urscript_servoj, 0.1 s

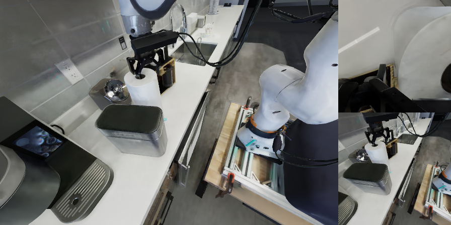R joints 40 -6 -22 -113 -3 109 45, 516 155 254, 1 1 -100, 43 90 1, 76. Camera 189 489 539, 38 -52 -76, -85 -51 -8
servoj([0.6991, -0.1003, -0.3827, -1.9730, -0.0535, 1.9066, 0.7837])
rq_move(26)

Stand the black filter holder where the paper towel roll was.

servoj([0.6995, -0.1039, -0.3814, -1.9530, -0.0551, 1.8795, 0.7869])
rq_move(27)
